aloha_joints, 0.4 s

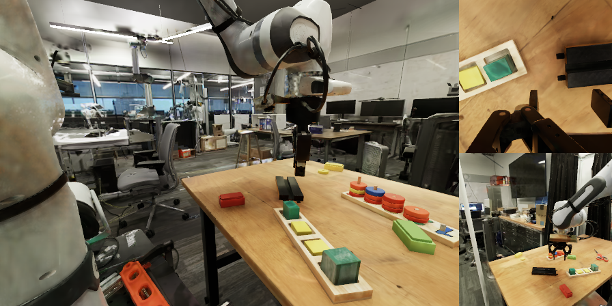R joints -8 -4 -1 -138 2 134 46, 475 -70 94, -1 2 -100, 83 56 0, 57. Camera 63 -300 237, 63 75 -21, 76 -65 -3
[-0.135, -0.062, -0.020, -2.410, 0.026, 2.345, 0.800, 0.70]

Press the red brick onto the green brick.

[-0.070, -0.232, 0.027, -2.625, 0.006, 2.407, 0.678, 0.70]
